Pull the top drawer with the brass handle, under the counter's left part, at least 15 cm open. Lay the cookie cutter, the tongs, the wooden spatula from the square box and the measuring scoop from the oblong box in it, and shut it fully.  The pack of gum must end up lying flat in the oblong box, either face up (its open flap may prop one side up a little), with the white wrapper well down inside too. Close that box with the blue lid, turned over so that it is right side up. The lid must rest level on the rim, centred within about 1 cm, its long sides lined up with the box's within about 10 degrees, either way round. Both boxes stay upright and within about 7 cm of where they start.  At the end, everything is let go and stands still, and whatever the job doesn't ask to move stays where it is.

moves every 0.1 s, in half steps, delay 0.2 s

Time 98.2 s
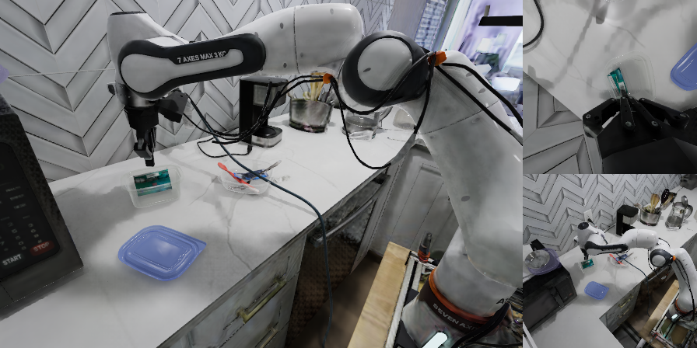C531 R429592400495600506519507402000e549523364

R491518511506454498500
R491522509504470500500
R493524508502482500500
R491522507502486502500
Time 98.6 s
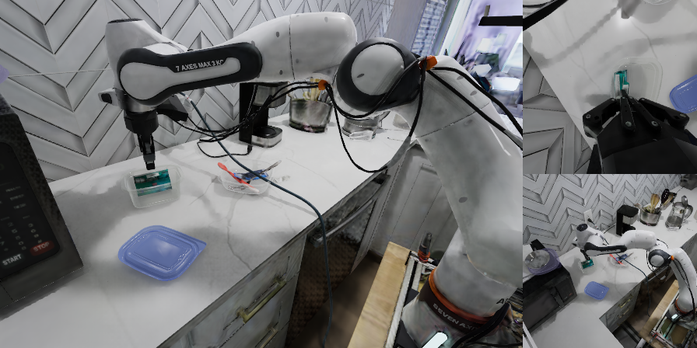C531 R428595401496600507546508412000e547525365

R491520507504490504500
R489516507504492504500
R489514507504492504500
R489512507504492504500
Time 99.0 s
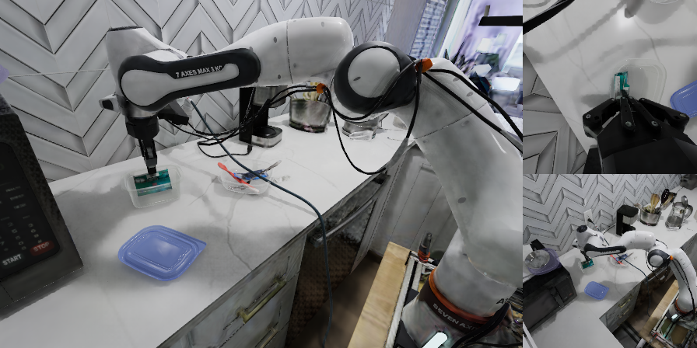C531 R429598401497600507549507413000e547526366

R492512501504492504500
R496510496504492504500
R499510490504492504500
R503508486504492504500
R507508482504492504500
R511508483504494504500
R513506481504494504500
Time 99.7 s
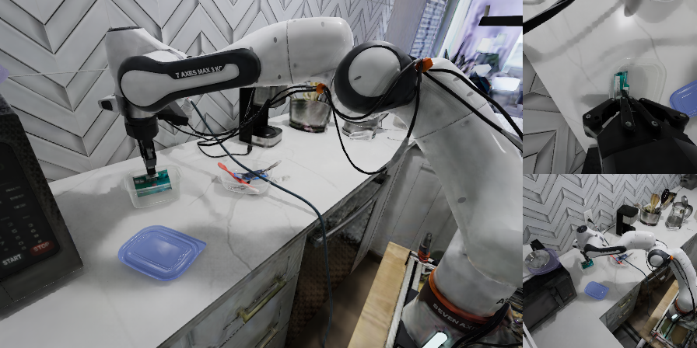C531 R428599400497600507550507414000e547526366

R515506481504494504500
R515506479504496504500
R515506479
R513506483
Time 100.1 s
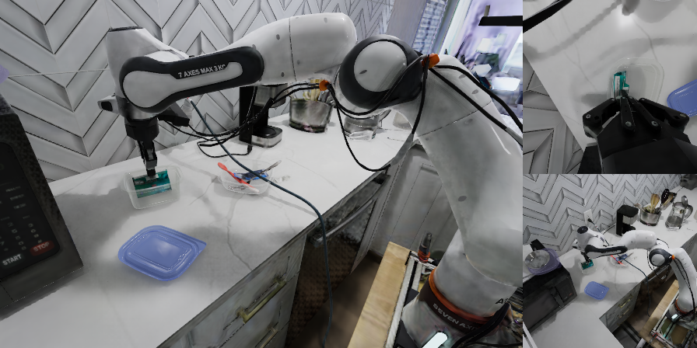C531 R429598399496600507551508414000e548524366

R511508487
R509508491
R509508493
R506508494
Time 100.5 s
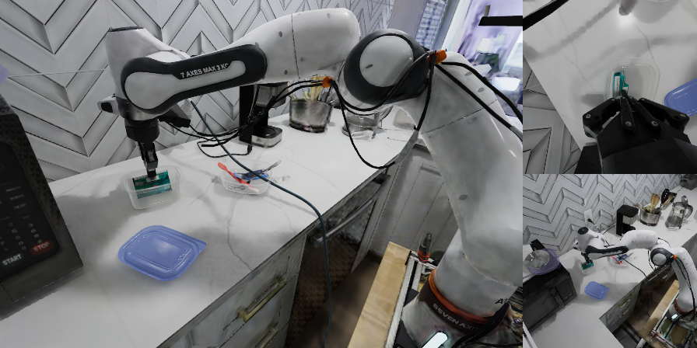C531 R430598397496600507551508415000e550522366

R506508494
R508508495
R509508493
R509508493
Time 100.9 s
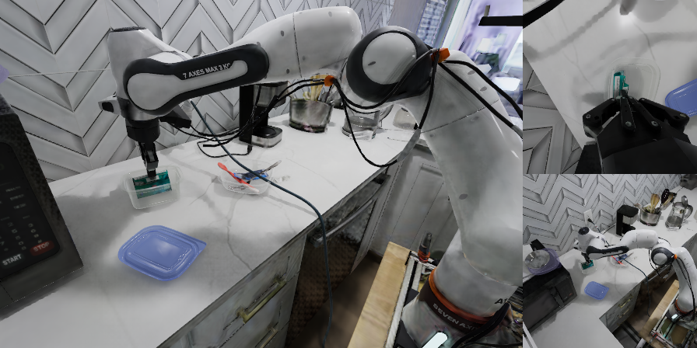C531 R430598397495600507551509415000e551521366

R507508492
R504508496
R502506500
R500506504
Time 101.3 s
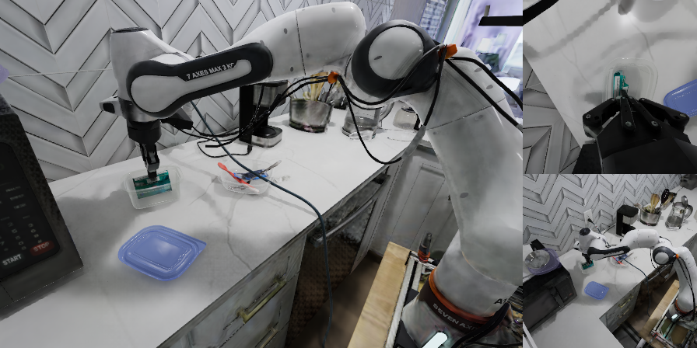C531 R431598396494599508552510415000e552519366

R500506504
R500506504
R500506504
R500506504
R498506504
R498506504
R498506502
R498506502
R500506500
R502506498
R502506494
R505506492
R505504492
R505504492
R505498492
R505492492
R505488492500500498514
R505484492
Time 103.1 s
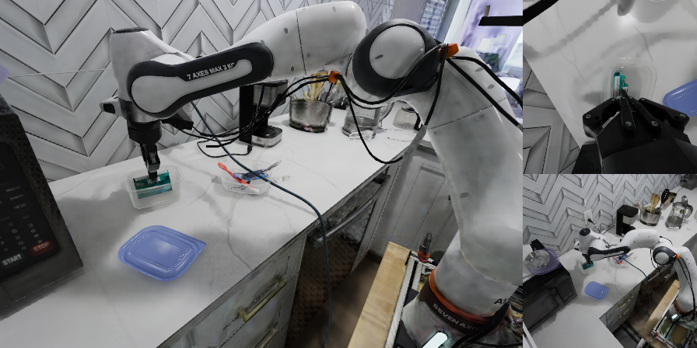C531 R431598396494599508552510415000e552519366

R505484492500500498520
R504484494500500498511
R504484494500500498528
R502484494500500498521
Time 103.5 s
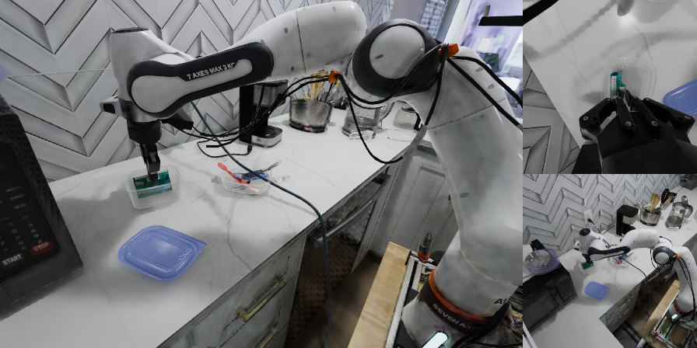C531 R431598396494599508552510415018e552519366

R502484494500500498519
R502482494500500500511
R500480496
R500480496
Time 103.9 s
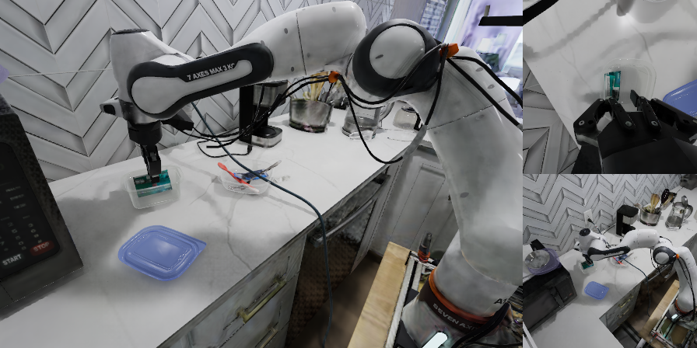C531 R432599396495600508552510415041e552519366

R500482496
R500486496
R500492498
hold
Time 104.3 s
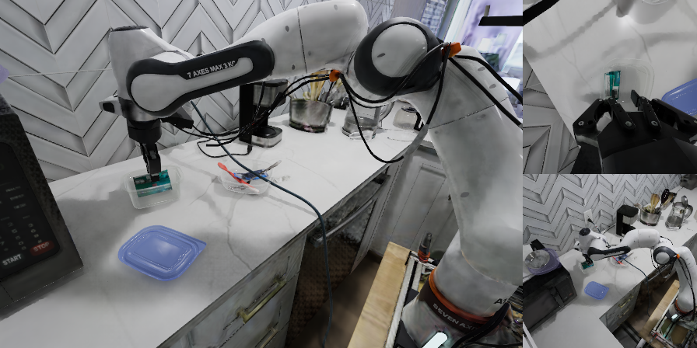C531 R432597395495599509552510415042e553518365

hold
hold
hold
hold
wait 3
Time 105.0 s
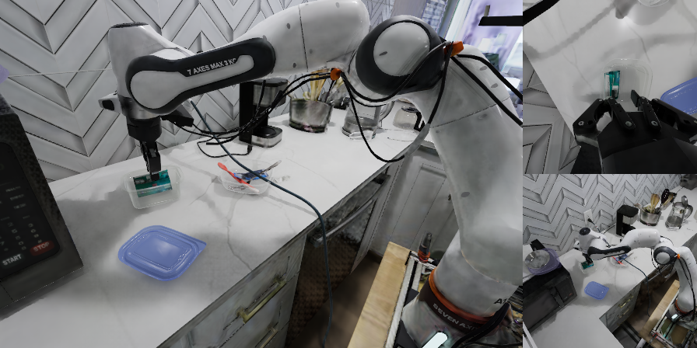C531 R432596395495599509552510415042e553518365

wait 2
R494504506
R491504511
R487506517
R484506523
R485506519
R487504513
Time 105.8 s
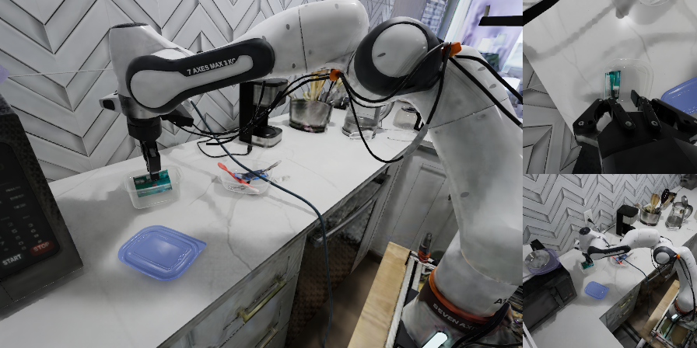C531 R432597396495600508551509415042e553519365

R489508509
R490512505502496498500
R492516505504494498500
R492520505504494498500
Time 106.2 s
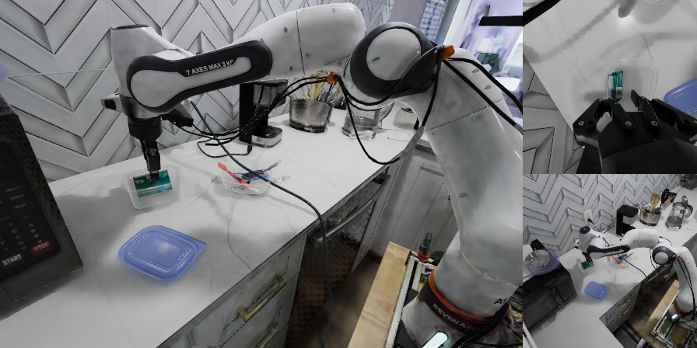C531 R431597398494600507550509414042e552520366

R490520505504494498500
R489522507504494500500
R489516509506494500500
R489516507506494500500
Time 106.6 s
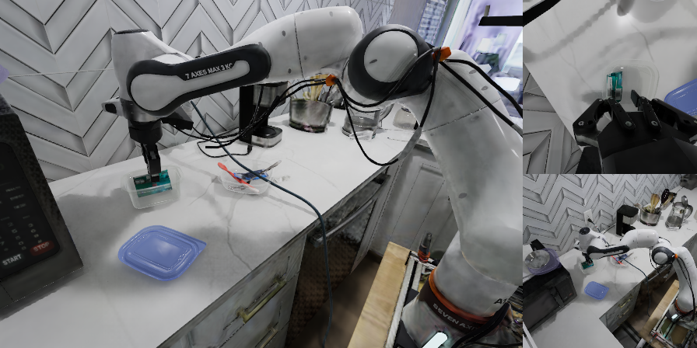C531 R431599397495600506550508414042e551521367

R489516507506494500500
R489514509506494500500
R494514504506494500500
R496512498506494500500
R501510492506496500500
R503508486504496500500
R507508482504496500500
R511508481
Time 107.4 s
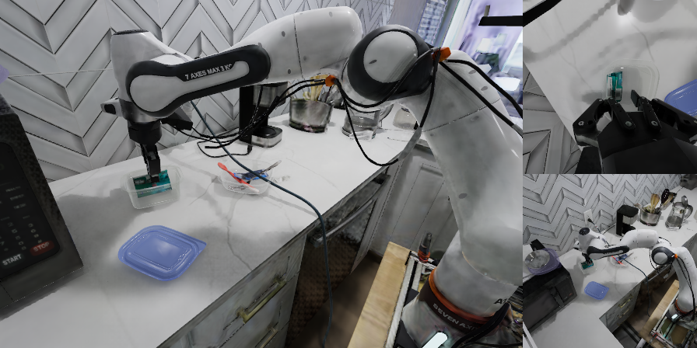C531 R431600397495600506551508414042e551521366

R514506477
R516506475
R518506475
R520504475
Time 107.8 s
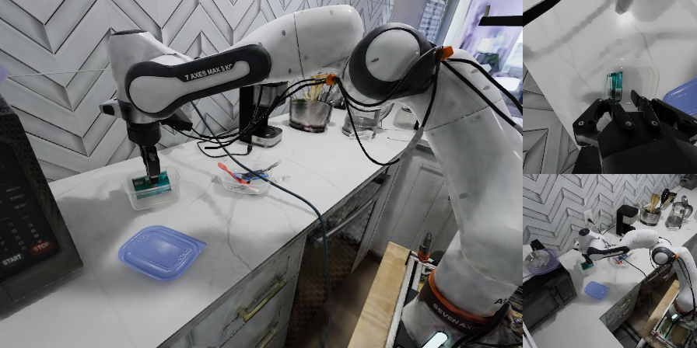C531 R431600395496600507552508415042e552520366

R517504479
R515504485
R513504489
R513504491
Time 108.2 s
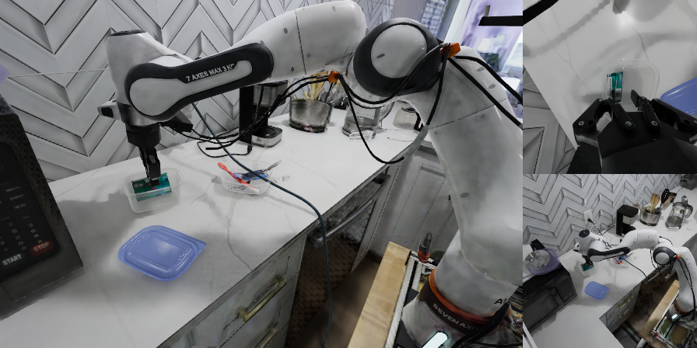C531 R432600393496600508553509416042e552519365

R511504493
R511504493
R511504493
R511504493
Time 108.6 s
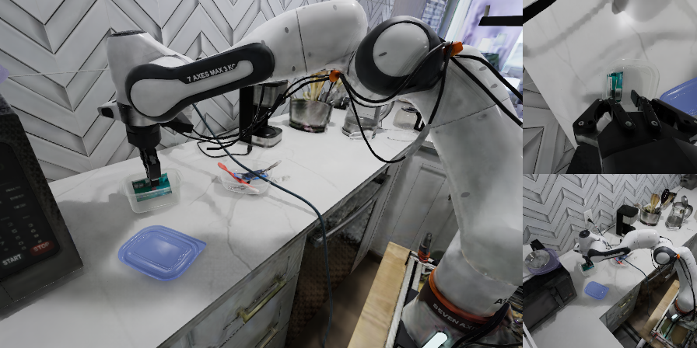C531 R432600393495600508553509415042e553518365

R508504495
R506504496
R502504498
hold
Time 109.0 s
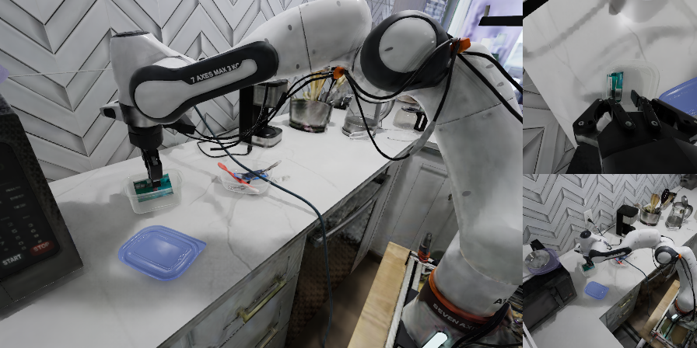C531 R434600392495600508552510415042e554516364

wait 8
R498490500
R498478500
R498478500
R498480500
R494478506500500500486
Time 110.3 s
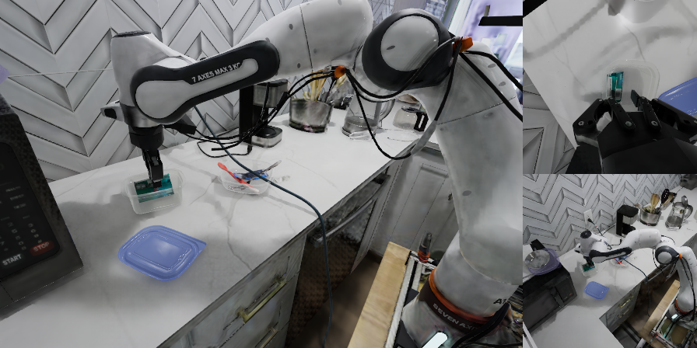C531 R434600392495600508552510415042e555516364

R489476513498500498486
R485476517498500498476
R481478521496500496485
R476478522496498498472
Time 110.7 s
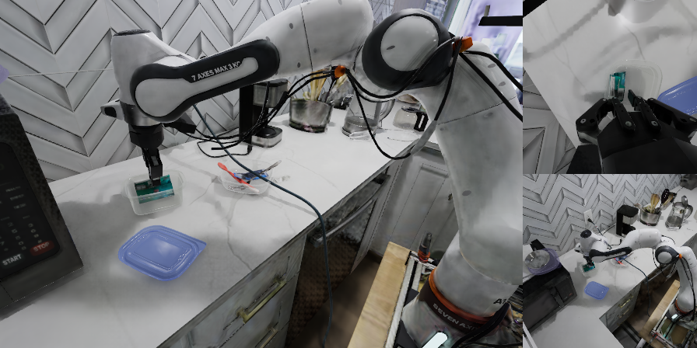C531 R434599392495600508551509415028e554516365

R473478520496498498481
R475480514498496498489
R479480511
R481478507
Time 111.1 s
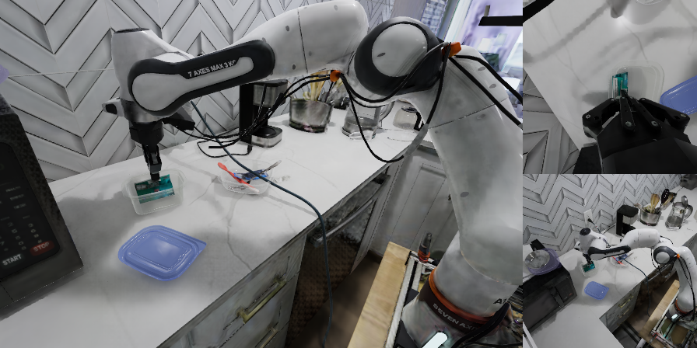C531 R433599395496600506549507413001e553519366

R486478505
R488486505
R490492505
R489500507
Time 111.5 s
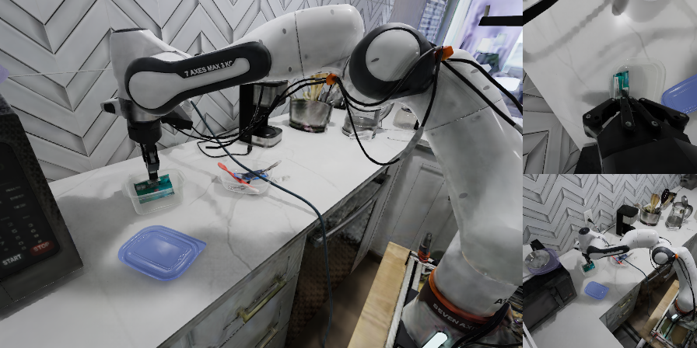C531 R432599395496600505550506413000e551521366

R491506509
R493506512
R493504512
R496504506
R500504498
R503504492
R507502486
R511502481
R514504475
R516504473
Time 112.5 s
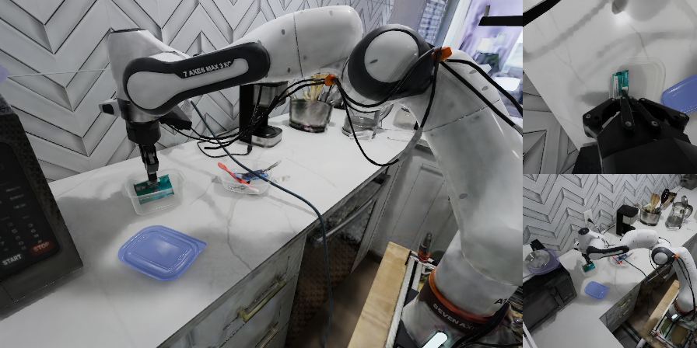C531 R432599394497600504551505414000e551521366

R518502473
R515494479
R515482483504502504500
R517476485506504504500
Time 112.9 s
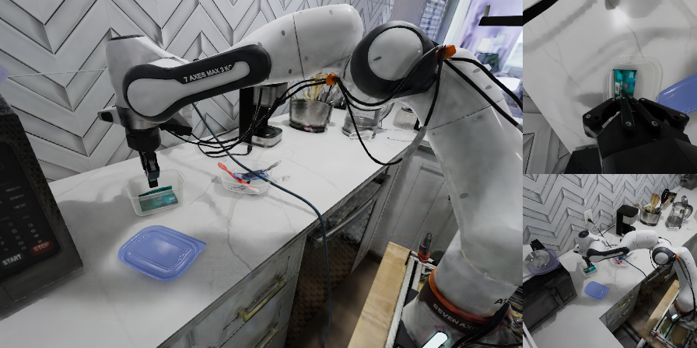C531 R433602390499600503553503415000e552520365

R519474487506504504500
R519476487506504506500
R519476487506504506500
R515476493506504506500
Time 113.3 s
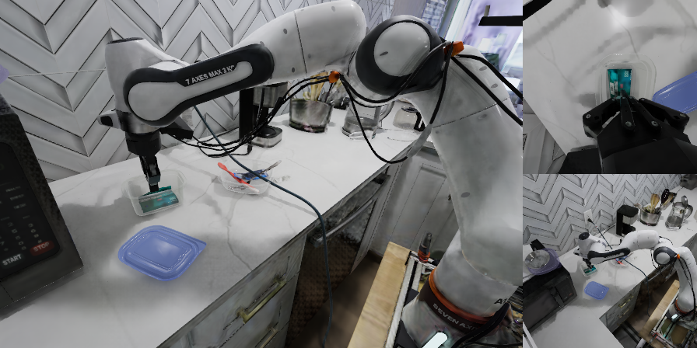C531 R435603386499600503553503415000e553518364

R512476499506504504500
R510468501504504504500
R508462501504504506500
R508452501504504506500
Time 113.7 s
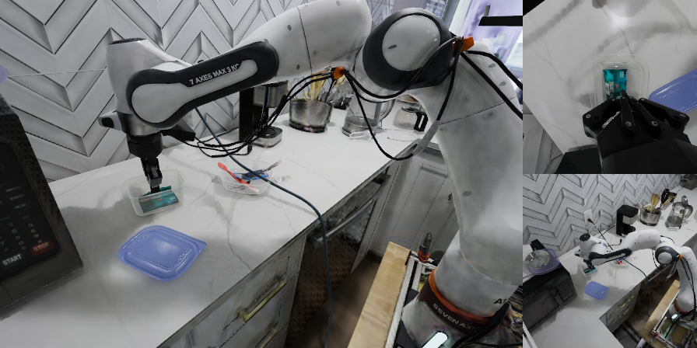C531 R436603384499600503553503415000e554516364

R508448501506502504500
R506442504506502504500
R508438507506502502500
R510448507
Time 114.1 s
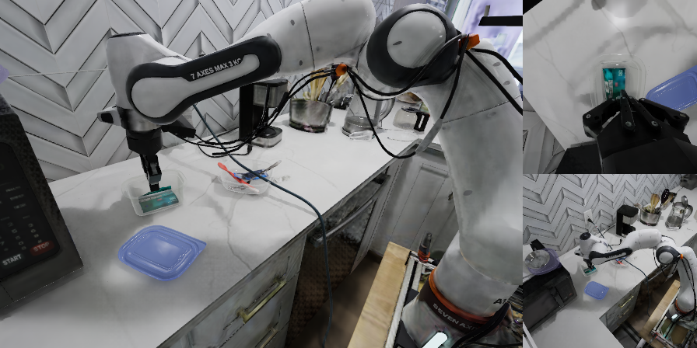C531 R436600384498600503552504415000e555514363

R510456507
R510466507
R508470507
R508472507
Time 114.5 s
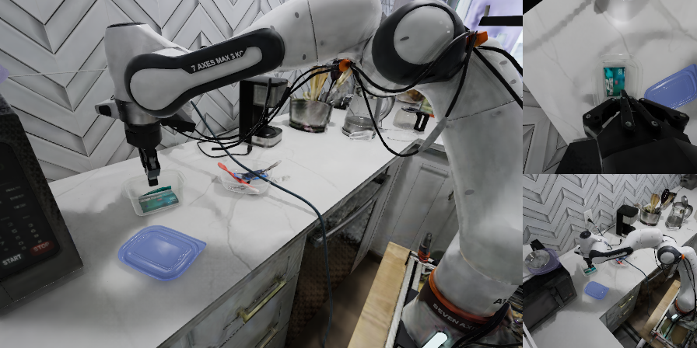C531 R436596384497600504552505415000e556513362

R508472507
R506474506
R504480504
R502490502
hold
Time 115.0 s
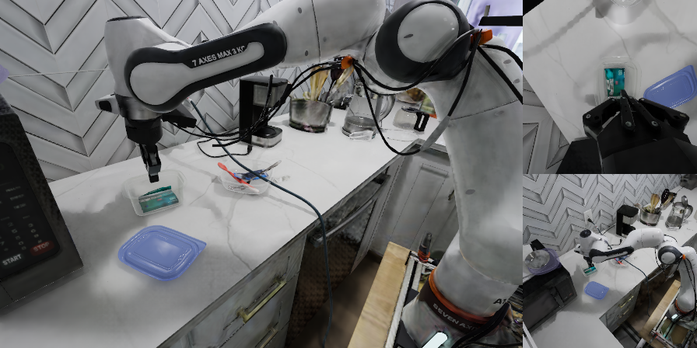C531 R437593385497600505552506415000e557512362

R500504500
R500506500
R500506500
R498506498
R498506498
R498506498
R498506498
R498504498
R498504500
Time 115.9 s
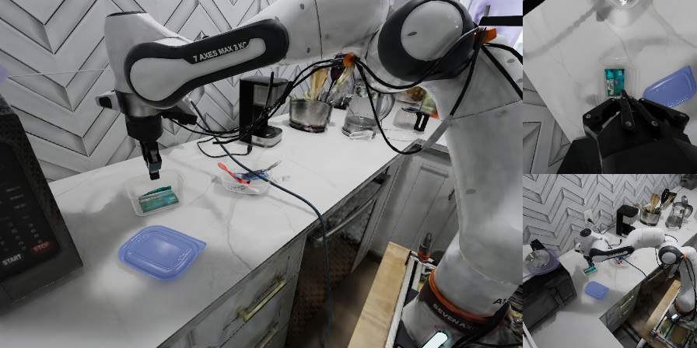C531 R437592385497600506552506415000e557511361

hold
hold
hold
hold
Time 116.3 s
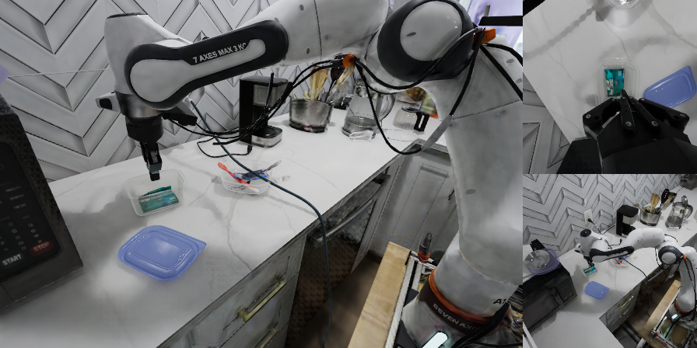C531 R438593385498600506552506415000e558511361

hold
R514490507
R533480516
R570468533
R605456547
R640462562502498500514
R664474568504498500506
R676492570504498498509
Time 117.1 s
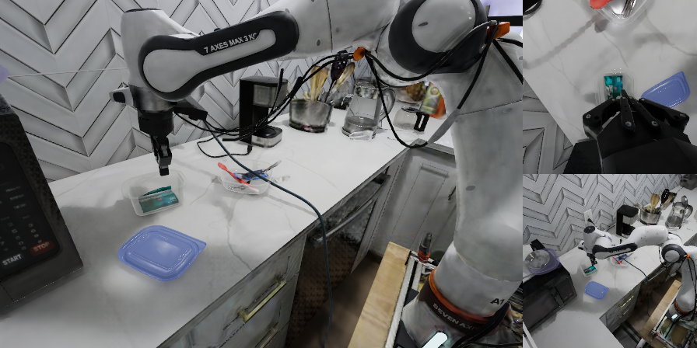C531 R445590389497600502549503413001e563507362

R682504571
R682508569506498498509
R682508567506498498505
R680506569506498498509
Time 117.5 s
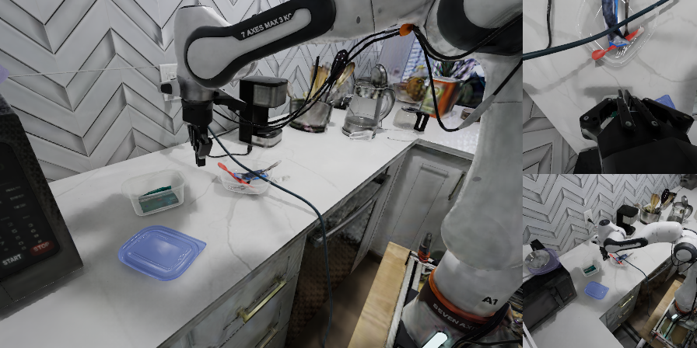C531 R467588400498600499548501412013e577497356

R680504571506500498506
R676502570506500498509
R674502570506500500506
R664500566506498500509
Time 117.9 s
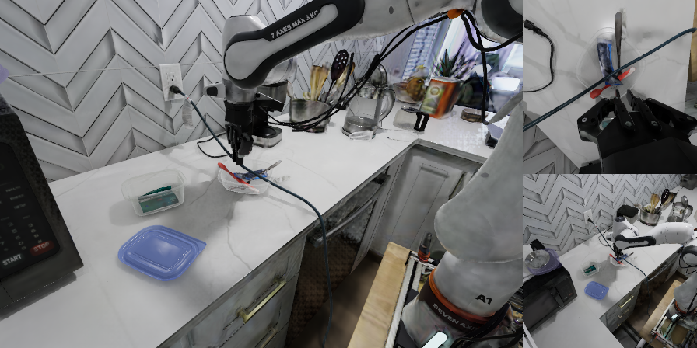C531 R491591410500600497547498412023e586491347

R656500563506498500505
R627496551506496500505
R600494539506496502500
R559492522506496502500
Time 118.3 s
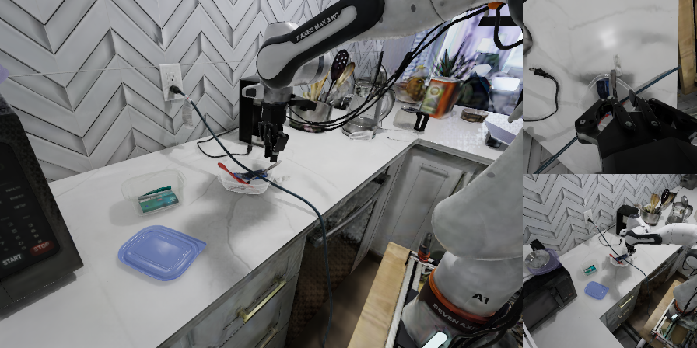C531 R515593421501600496545496411033e591488339

R531492510506494502500
R514490503508494503500
R508490503508494505500
R506488502506494504500
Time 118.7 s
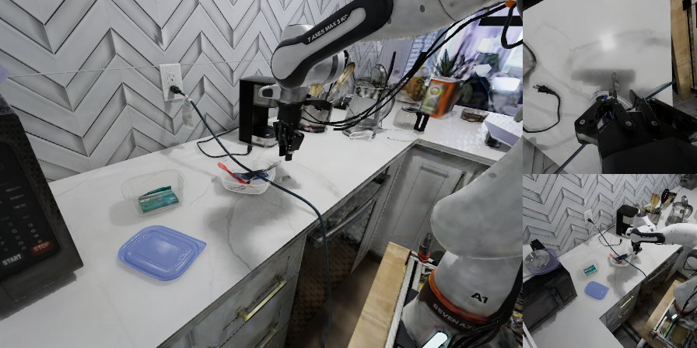C531 R524593424502600496544496410035e592487337

R506488502506494502500
R508490505504496502500
R506494504
R504498502
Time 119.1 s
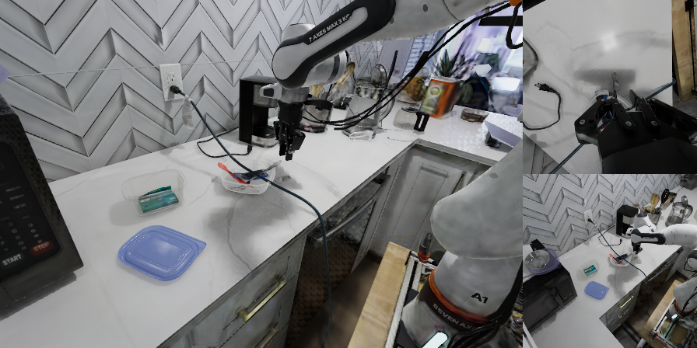C531 R524592424501600498546498411035e592487336

hold
hold
hold
hold
